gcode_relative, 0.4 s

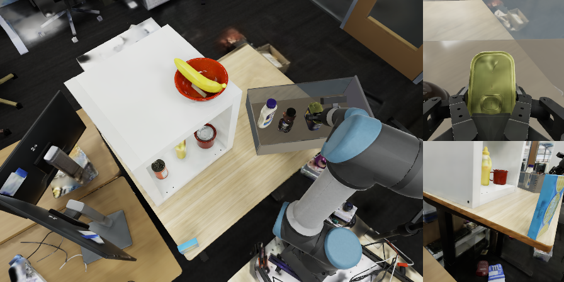R 384 -396 95, 50 -29 -82, -54 -84 -3, 52. Camera 191 358 1106, 34 -29 -89, -64 -76 0

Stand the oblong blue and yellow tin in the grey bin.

G91 G1 X-0.2 Y-0.6 Z-12.2 A0.0 B0.0 C0.0 S17.7
